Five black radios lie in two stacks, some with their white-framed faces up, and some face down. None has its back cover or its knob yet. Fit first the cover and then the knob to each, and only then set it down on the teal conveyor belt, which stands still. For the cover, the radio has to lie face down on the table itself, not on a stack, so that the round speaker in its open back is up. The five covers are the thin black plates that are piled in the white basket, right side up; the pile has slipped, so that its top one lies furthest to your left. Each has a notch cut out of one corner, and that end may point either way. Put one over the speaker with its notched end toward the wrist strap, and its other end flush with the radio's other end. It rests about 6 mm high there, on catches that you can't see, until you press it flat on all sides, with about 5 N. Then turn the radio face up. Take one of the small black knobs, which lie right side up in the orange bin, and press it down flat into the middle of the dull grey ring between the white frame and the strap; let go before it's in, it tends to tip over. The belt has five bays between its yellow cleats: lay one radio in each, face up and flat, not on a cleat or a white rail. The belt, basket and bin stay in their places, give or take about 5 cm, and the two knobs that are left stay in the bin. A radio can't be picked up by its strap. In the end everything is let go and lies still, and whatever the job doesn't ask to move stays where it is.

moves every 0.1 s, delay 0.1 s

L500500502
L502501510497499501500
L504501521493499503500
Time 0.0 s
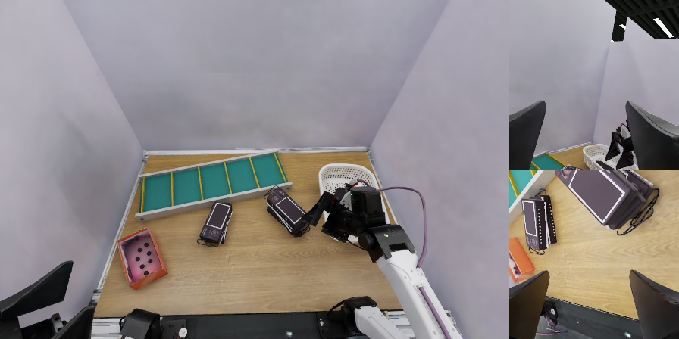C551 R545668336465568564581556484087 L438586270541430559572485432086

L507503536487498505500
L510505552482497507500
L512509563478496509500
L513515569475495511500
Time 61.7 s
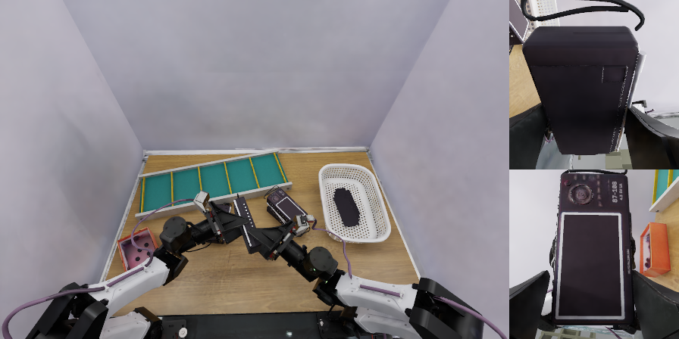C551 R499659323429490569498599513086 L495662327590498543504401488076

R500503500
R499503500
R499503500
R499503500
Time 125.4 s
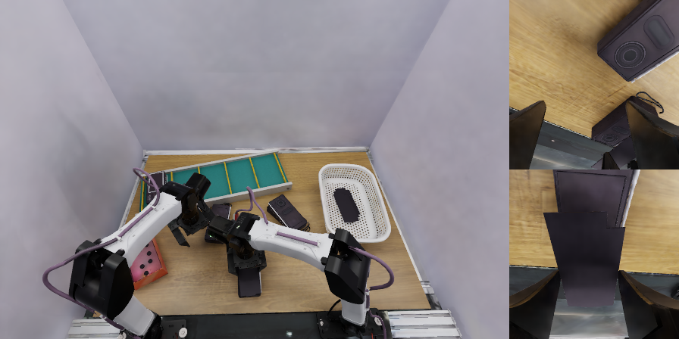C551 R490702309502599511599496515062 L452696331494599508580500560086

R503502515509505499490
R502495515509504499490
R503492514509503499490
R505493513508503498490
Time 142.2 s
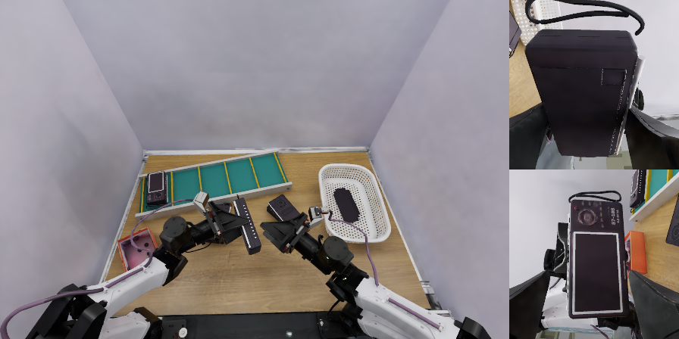C551 R509656327430498571513598516085 L495663327590499544505401488076

hold
R495506498
R490510496
R487512495501499501500
R488505496503500503500
R494496499504501504500
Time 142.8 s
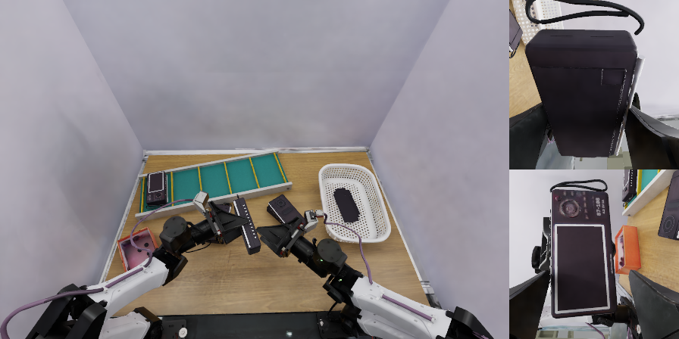C551 R506661326430501571515598514085 L495663328590500545506401488076

R495495497503499503500 L501498498
R491495493502498501500 L501498497
R485495491502497501500 L501498497
R482495489500496506500 L501498497
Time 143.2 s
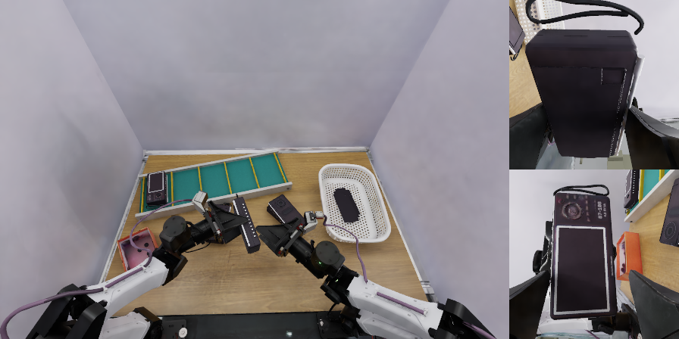C551 R505661327432499574514598514085 L494663329589500546506401488076

R479495488499494510500 L502498497
R480495487498493512500 L502498496
R483494487499493512500 L503498494501503499490
R485493486500492508500 L505498493501504499490
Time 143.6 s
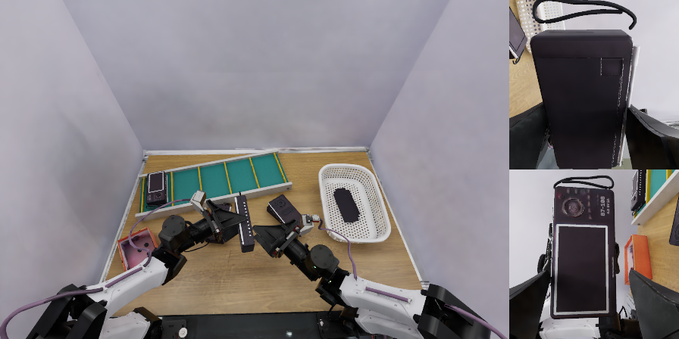C551 R503662327434495575506599512085 L493663330588500548506401488076

R487493486501491505500 L505498492501504499490
R488493486502491502500 L505499492500504499490
R488495486502491501500 L505500492500504500490
R488495486502491500500 L505501493500504500490
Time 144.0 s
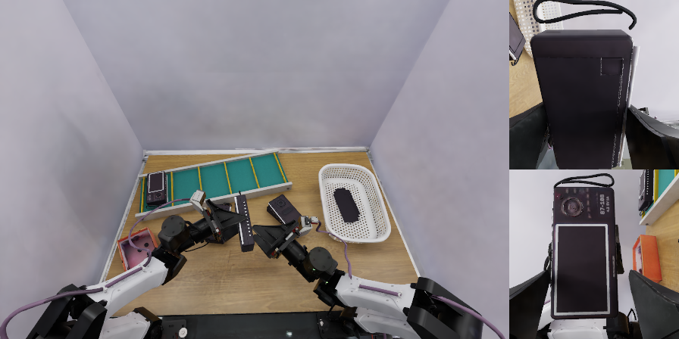C551 R502661327435492576501599511085 L493662330588499548505401487076

R488496486502491500500 L505502493499504500490
R488497487502491500500 L504502493499504501490
R489498487501492499500 L504503494499504501490
R489498487501492499500 L504504494499504501490
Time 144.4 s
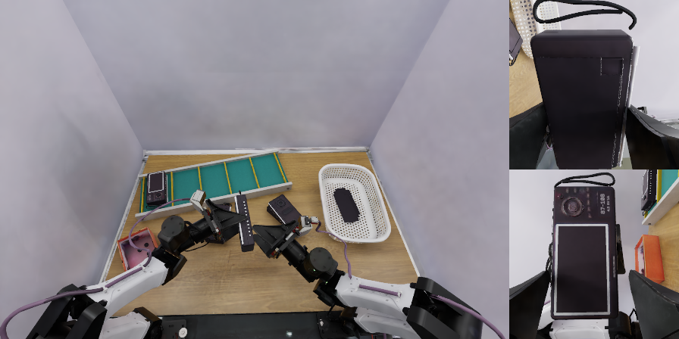C551 R502661327435491575500599511085 L493662330588498548504401487076

R489499487501492499500 L504504494499504501490
R489499487501492499500 L504504494499504501490
R489499487502492498500 L504504494499503501490
R489499488502492498500 L504504494499503501490
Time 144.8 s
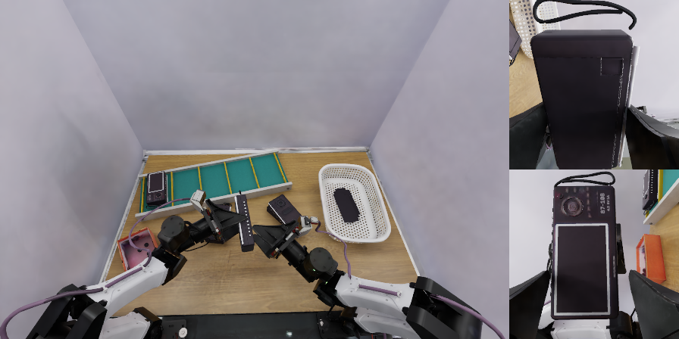C551 R502661327435491575499599511085 L493661330588497547504401487076

R489500488502492498500 L504505494499503502490
R489500488502492498500 L504505495499503502490
R489499488502492498500 L504505495499503502490
R489500488502492498500 L504505494499503501490
R489500488501492498500 L504505494499503501490
R498500492501494499500 L504505495499503502490
R506501496500497499500 L504505495498503502490
R510501501500501500500 L503506495498503502490
R514501506499506500500 L502506496498503502490
R510501510498512501500 L500505499
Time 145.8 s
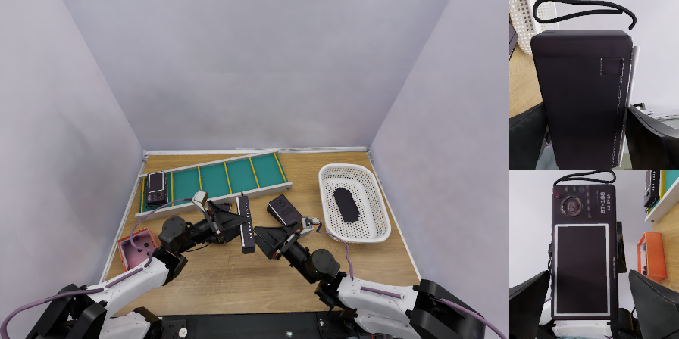C551 R503660325434490574498599512085 L495661328589497545504401486076

R509500514497517501500 L498504503
R508499516497522502500 L497503506
R507498517497524502500 L496501508500496500490
R507494519498525503500 L496500507500496500490
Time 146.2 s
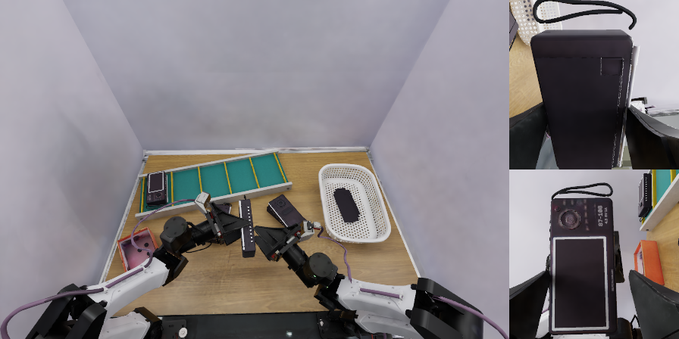C551 R504663326442493581500600508085 L496663326591499541505401488076

R507487519500524504500 L497499506501497500490
R507483516502518504500 L498499505
R507482513503512504500 L499499504
R507482510503508504500 L499499503
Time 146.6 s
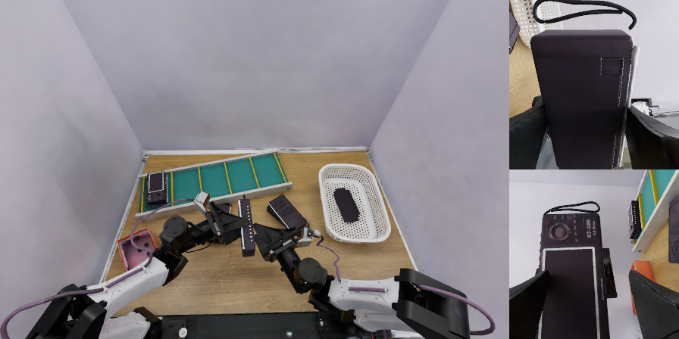C551 R504665329456496590502600505085 L495663326591499542505401488076

R505483508503506504500 L499500502
R504484507503505503500 L499500502
R503484507503504503500
R502487505502503503500
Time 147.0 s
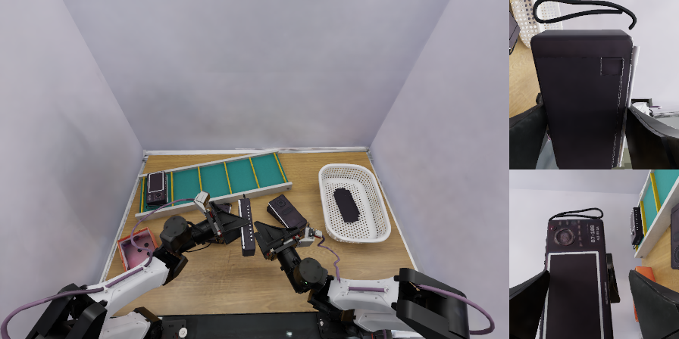C551 R505663330460494591501600507085 L495663327591499542505401487076

R502492504501502502500
R502497502
R501499501
hold
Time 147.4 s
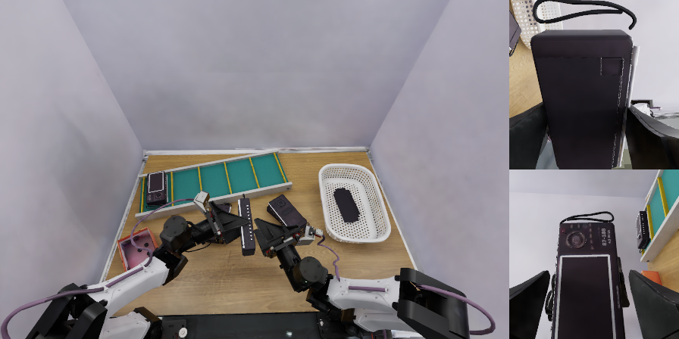C551 R505661330461492592499600508085 L495663327590499543505401488076

hold
R495499494500497500500
R490500487500495500500
R485499481501492500500
R482499477501490500500
R484499479501490500500
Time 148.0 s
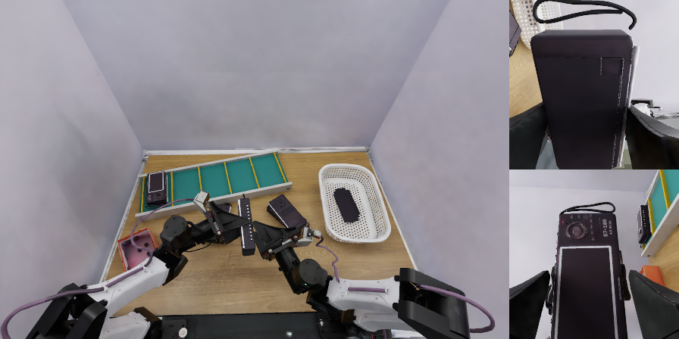C551 R503660327458492590499600508085 L495663327590499543505401488076

R485500482501490500500
R489500487500492500500
R491500490500494500500
R493501492500495500500
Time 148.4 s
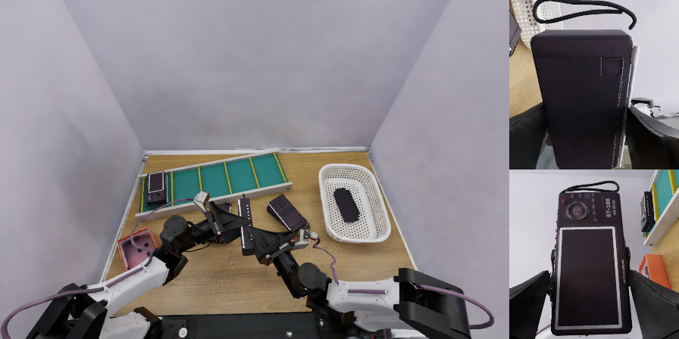C551 R500660324453492588498600508085 L495663327590499543505401487076

R494501493500496500500
R495501494500496500500
R495501494500496500500
R496501495500496500500
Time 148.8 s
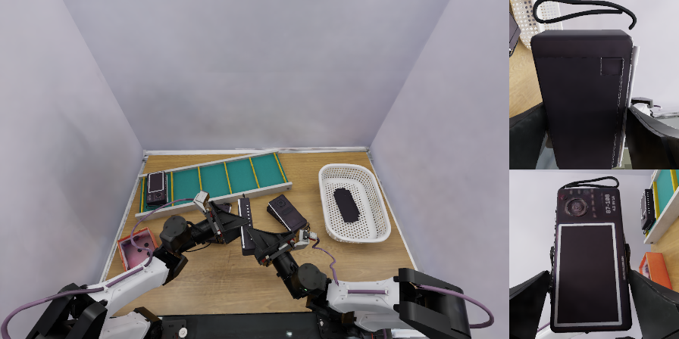C551 R500660323452492587498600509085 L495662327590499543505401487076

R497501496
R498501498
hold
hold
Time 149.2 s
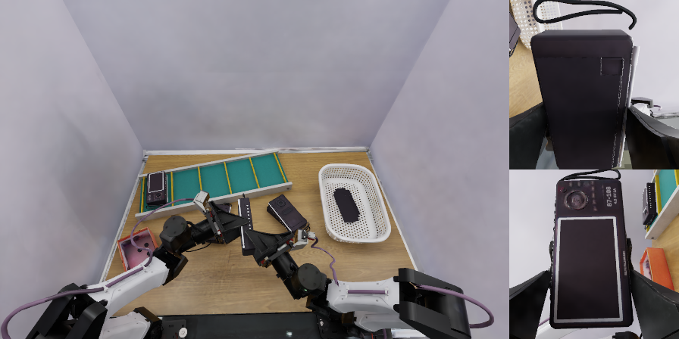C551 R499660322449491586498600509085 L495662327590499543505401487076

hold
hold
hold
R501502501
R501502500
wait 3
R501502501500501499475
R501502500500501499475
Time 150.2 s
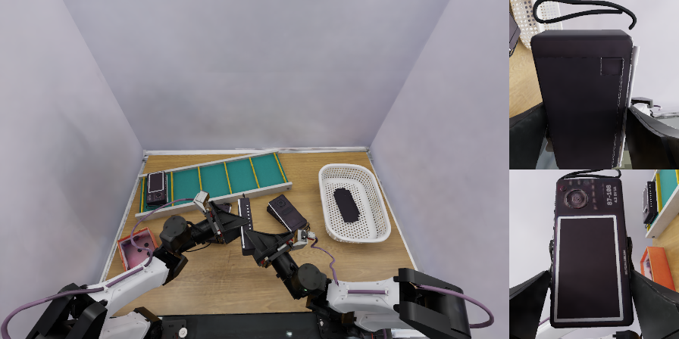C551 R498660322449491586498600509082 L495662327590499543505401487076

R501501501500501499482
R501500501500501500486
R501500500500501500486
R501500500500501500486
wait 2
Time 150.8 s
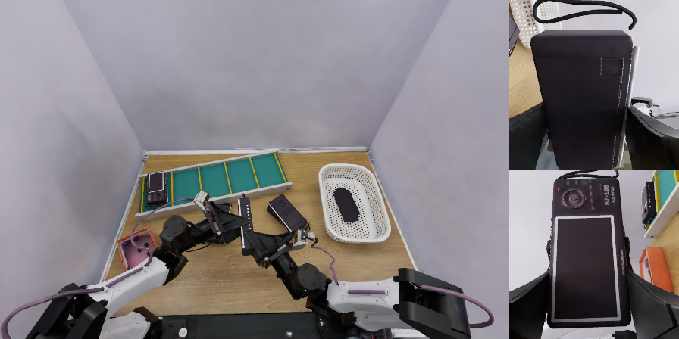C551 R498660322449492586498600508076 L495662327590499543505401487076

L500501500499499500514
L499501500499499500512
L500501500499499500511
R501497501 L500503500
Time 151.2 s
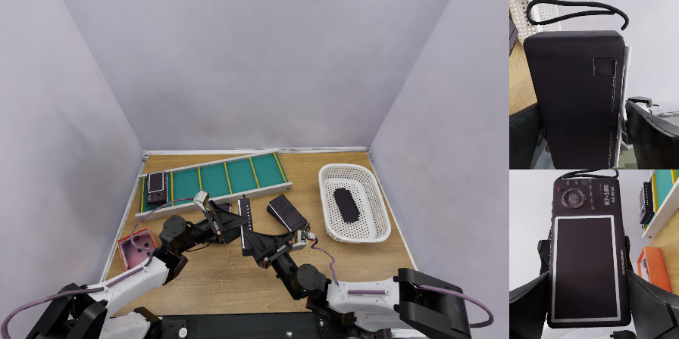C551 R498661322449493586499600508076 L495662327590498543504401486086

R501497500 L500503500
R501497500 L500503500
R501497501 L500503500
R501497501 L480501497
R501497501 L461500494
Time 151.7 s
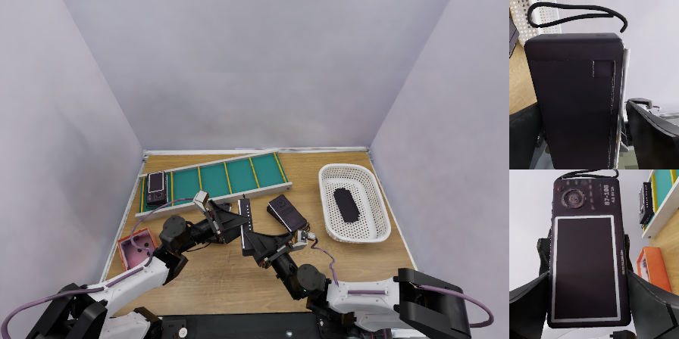C551 R498661322449493586499600508076 L495662328590498544504401486086

R501497501 L435505491497495506500
L420512487494492512500
R499509495502499488490 L419532487486484525500
R497516490504498477490 L423557489475478535500
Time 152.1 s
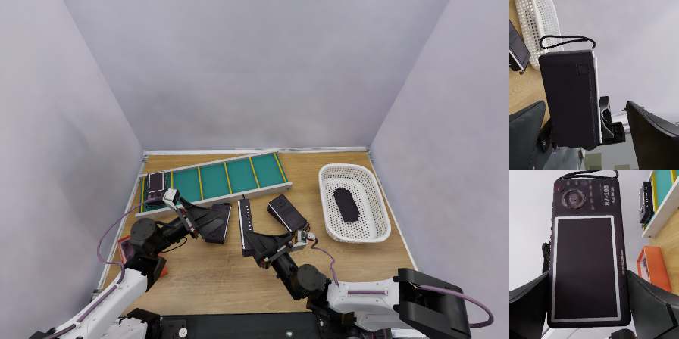C551 R498662322449493586500600508076 L473654330581496558509402480087

R497527482507496461490 L425576488464476543460
R496533476509494451490 L418581486458474548460
R497539474512492443490 L404585478452476554460
R498541476515492439490 L396586466446479557480
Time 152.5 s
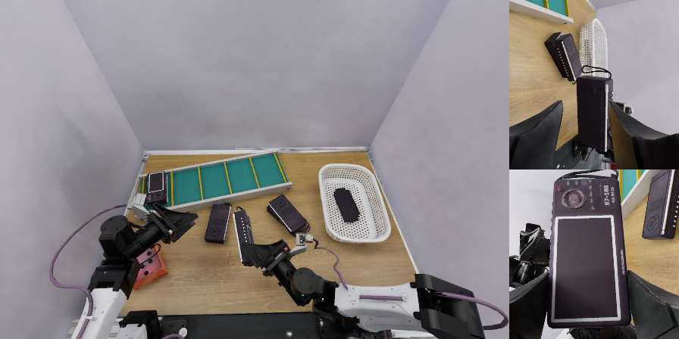C551 R497670316444508583534593514076 L452662332560527575540409500046

R502541478518491438490 L397585450440490556485
R507541480520490438490 L402584437434499551495
R511540483522489439490 L418576427433508541500
R514540485524489440490 L434563424437513531500
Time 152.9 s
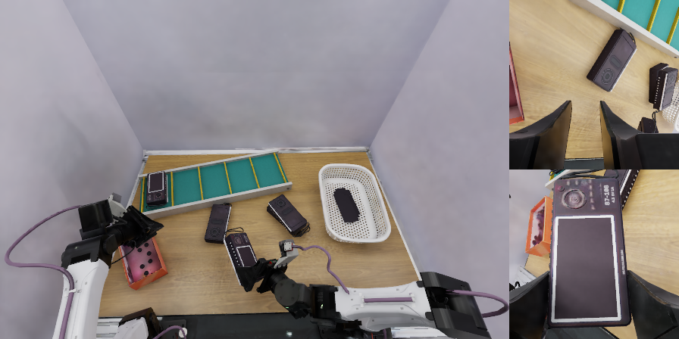C551 R493683306443529577575557534076 L419680329517579559572449547029

R515543489522490448490 L454541433450514521500
R514544493521491456490 L466526445461512515500
R511539501516496472490 L483514459473509508500
R507531505512500485490 L494507469482507503500
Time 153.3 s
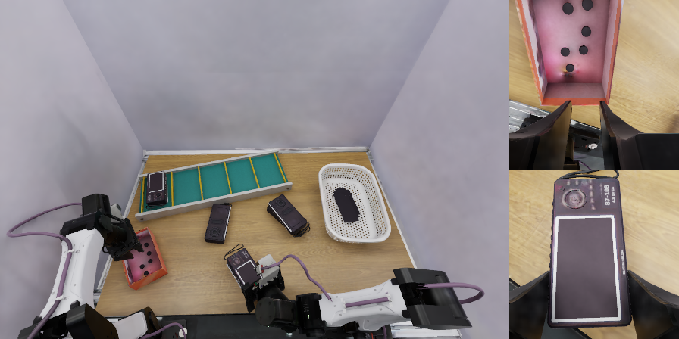C551 R494701299449544574584506554076 L403692315498598520584491554029

R504521508509503496490 L501516476487504499500
R501514508507505502490 L504527480489503497500
R498502508506505504490 L506541481490502496500
R499497507505504503490 L507552481490502495500
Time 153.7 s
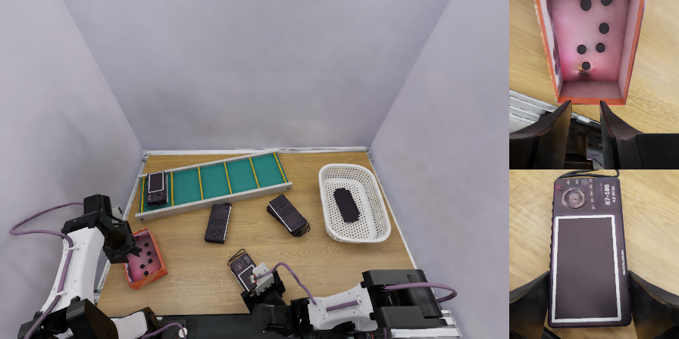C551 R495711299452545575583496556076 L401695313494599514586498551029

R502495506505504501490 L506555484491501496500
R503495506505504501490 L505553488493501496500
R504496506504504500490 L504545490495501497500
R504496506504504500490 L504537490495501497500
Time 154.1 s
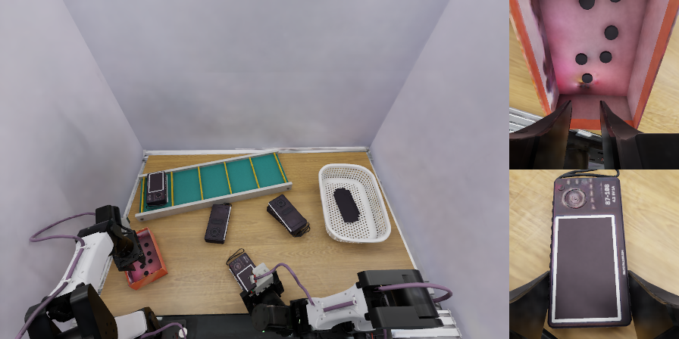C551 R495711299451544575583497556076 L401708311496599510586499551029

R504497505504503499490 L505525489495501497500
R504498504504503499490 L505517488495501497500
R503498503503502500490 L507512485494501496500
R502499502 L508511482492501496500
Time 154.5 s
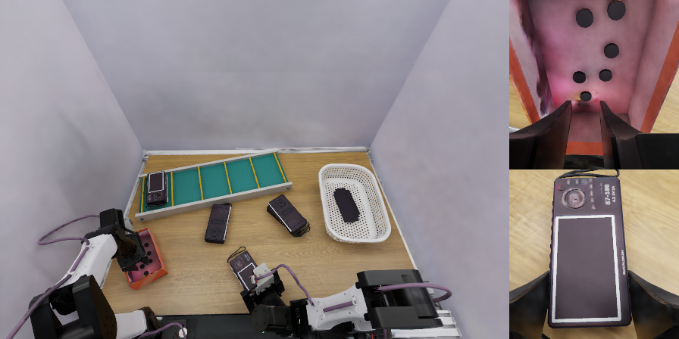C551 R495710300453541578584495554076 L400713313494599513586498551029

L509511480491501495500
L509511479491501495500
L509510480491501495500
L508507483493501496500
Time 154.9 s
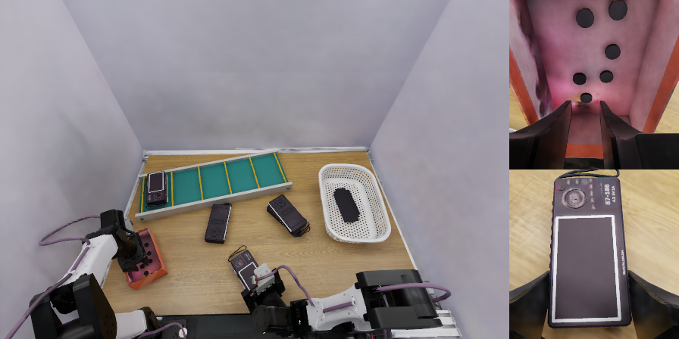C551 R496710300453540579585495553076 L400715312495599512586498551029

L506503489495501497500
L504501494498501498500
L502500498
hold
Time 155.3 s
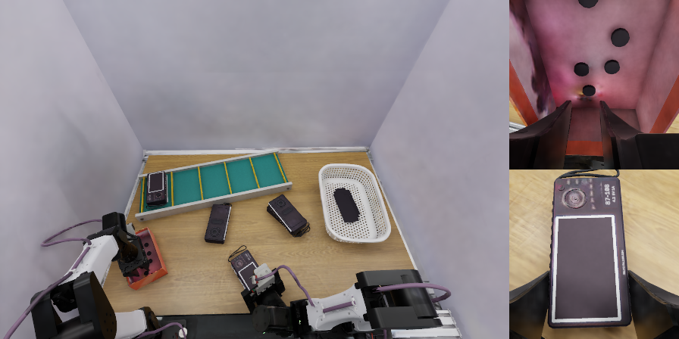C551 R496710300453540579585495553076 L402716308497600506586499550029

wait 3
R500501499499500499490 L501505501
R500503500 L502511502
R500503500 L502510503
R500503499 L500507506
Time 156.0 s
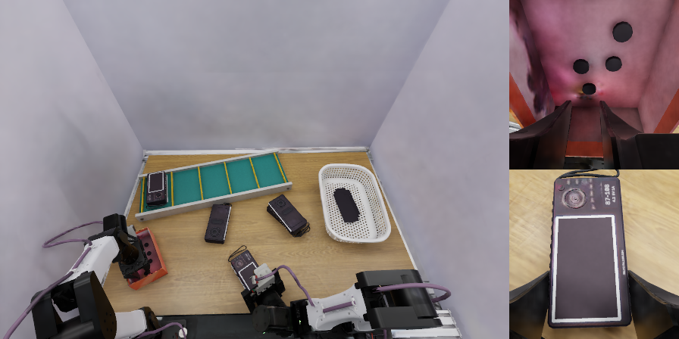C551 R496710300453540579585495553076 L403718306498600504587499550029

R500502499 L498502509503499501500
R500502499 L498500510503499501500
R500502499 L498505509503499501500
R500502499 L499510509503500501500
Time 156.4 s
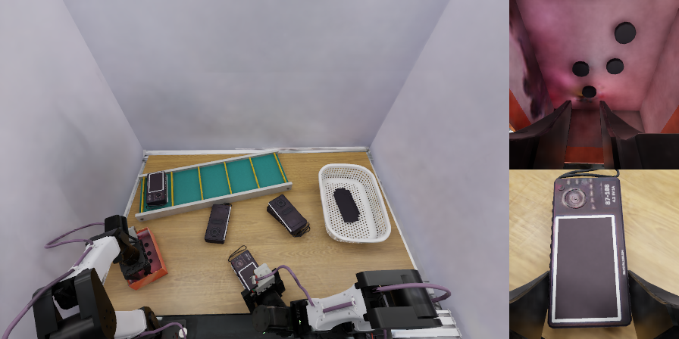C551 R496710300453540579585495553076 L403719306499600504587499550029

R500502499 L498508508503499501500
R500502499 L499506506
R499502499 L499502506
R499501499 L499501507503499501500
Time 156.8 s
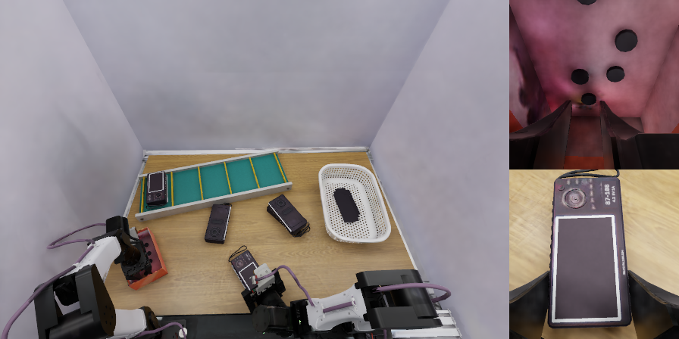C551 R496710300454541579585494553076 L402721307499600504587499550029

R498501499 L499501506503499501500
R497500499 L499501506503499501500
R497500499 L499501506503499501500
R497499499 L499501506
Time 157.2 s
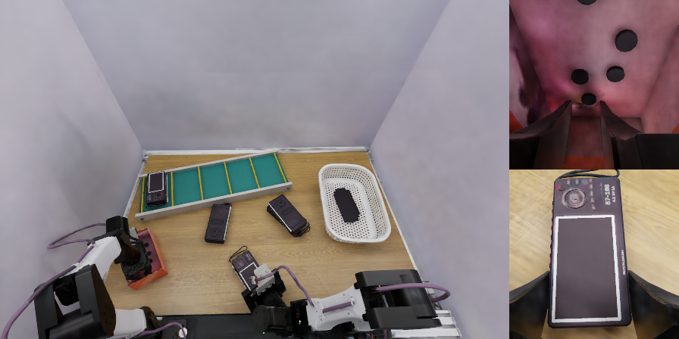C551 R497711300454541579585493553076 L402721307499600504587499550029

R497498499 L499501506
R497498499 L499501506
R497498500 L499501506
R498498500 L499501506
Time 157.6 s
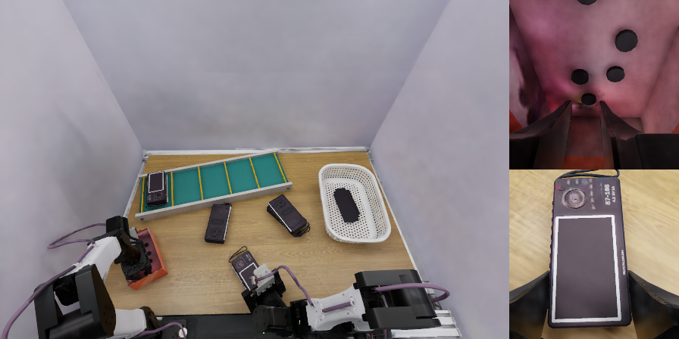C551 R496711300454542578584493553076 L402721307499600504587499550029

R498498500 L499501506
L499501506
L499501506
L499501506
L499501506
L499501506
L499491506
L499481506
L499473506
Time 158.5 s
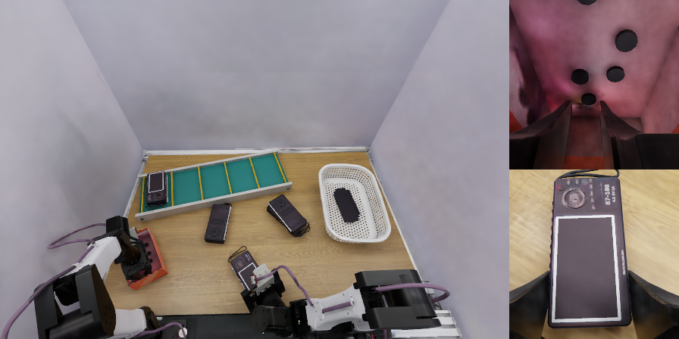C551 R496711300454541578585494553076 L402721307499600504586499550029

L499466506
L499477504
L501493499
L503500494497500499500
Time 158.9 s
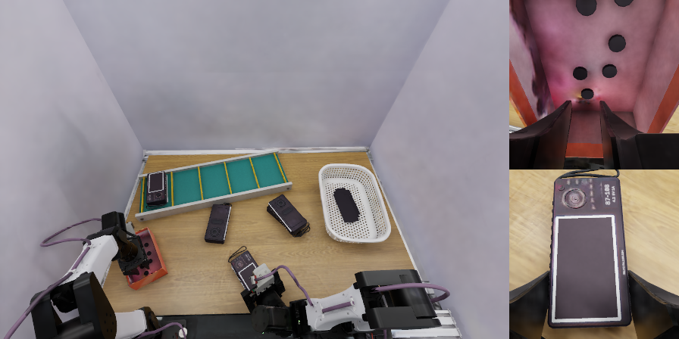C551 R496711300454541578585494553076 L401716310497600509586498551029

L503500494497500499500
L503500494497500499500
L503499494497500499500
L503499495497500499500
L503499495497500499500
L502499495497500499500
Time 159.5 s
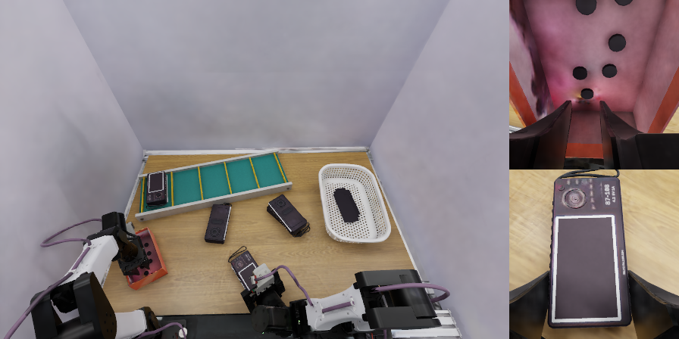C551 R496711300454541578585494553076 L401716310497600509586498551029

L502499495497500499500
L501499495
L501498497
L500498499
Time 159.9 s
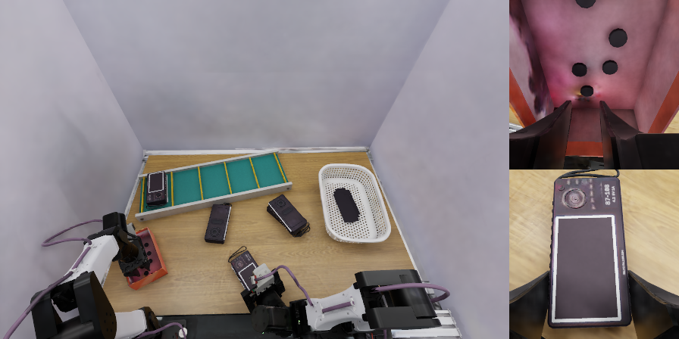C551 R496711300454541578585494553076 L402716308498600506586499551029

L499498501
L499498502
L498498503
L498498503
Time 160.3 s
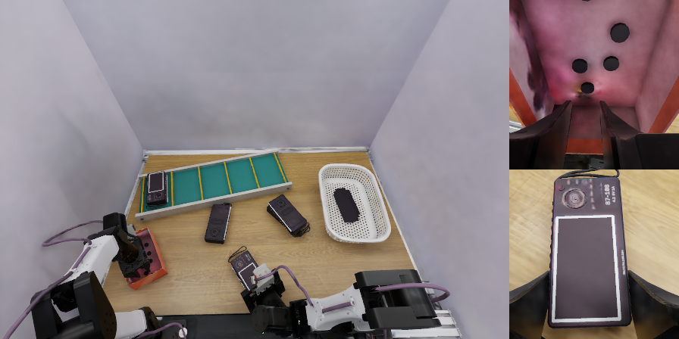C551 R496711300454541578585494553076 L402716308498600505586499551029

L498498503
L498498503
L498499503
L499499502
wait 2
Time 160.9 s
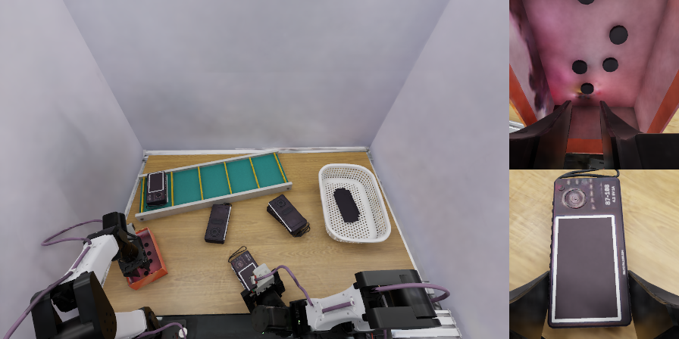C551 R496711300454541578585494553076 L402716308498600506586499551029

L500506502
L500513502500501500500
L500515502
L500516502
L501513499
L502511497
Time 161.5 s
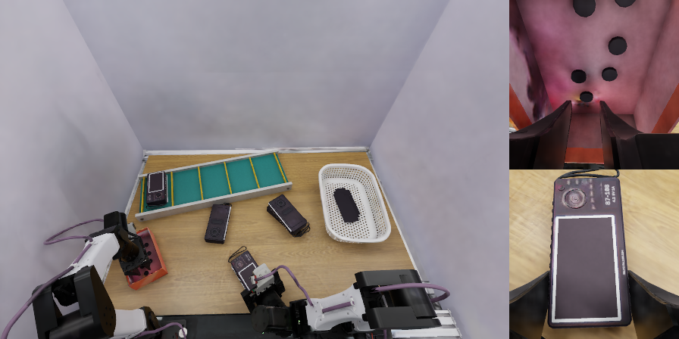C551 R496711300454541578585494553076 L402718310498600506586499551029

L503509496
L503508495
L503508495
L503507495
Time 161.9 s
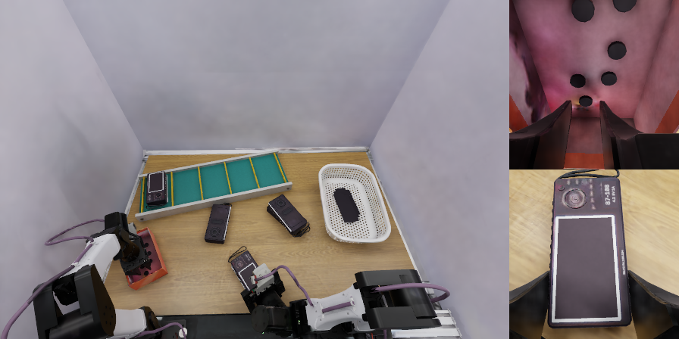C551 R496711300454541578585494553076 L402719310498600507586499551029

L501506498
L500505500
L500504500
L500502500
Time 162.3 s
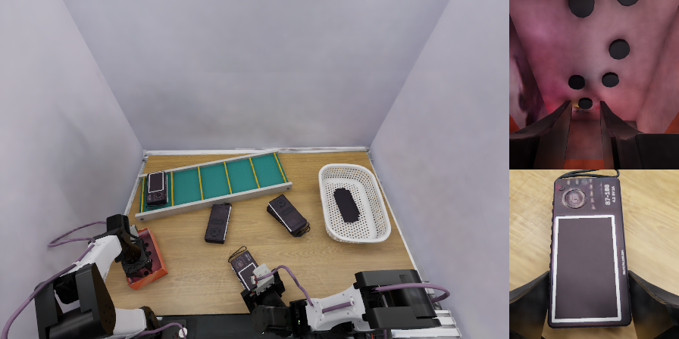C551 R496711300454541578585494553076 L402721309498600506586499550029

hold
hold
L500501500501500500471
L500501500501500500472
L499501499500500501482
